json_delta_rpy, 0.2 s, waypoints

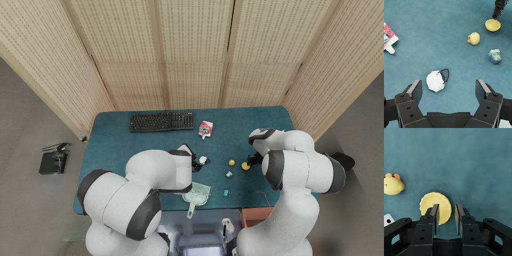R 461 -292 44, -3 34 -94, 8 -94 -34, 21. L 415 33 152, 42 -57 -71, -81 -59 0, 65. Camera -89 45 1193, 57 2 -82, 5 -100 1

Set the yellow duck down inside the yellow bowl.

{"right": {"position": {"x": 5.9, "y": 63.6, "z": 27.4}, "rotation": {"roll": -7.9, "pitch": -0.5, "yaw": 0.4}}, "left": {"position": {"x": 0.1, "y": 0.0, "z": -0.1}, "rotation": {"roll": 0.1, "pitch": 0.0, "yaw": -0.1}}}
